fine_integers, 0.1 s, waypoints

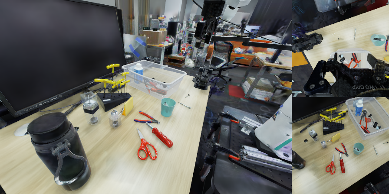R 404 -66 340, 1 -17 -99, 25 96 -16, 82. Camera 303 578 420, 43 -72 -54, -83 -55 6
40441,-6570,33986,3853,30800,-2613,8231

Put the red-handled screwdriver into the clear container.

40767,2026,26986,4247,30815,-1817,7794
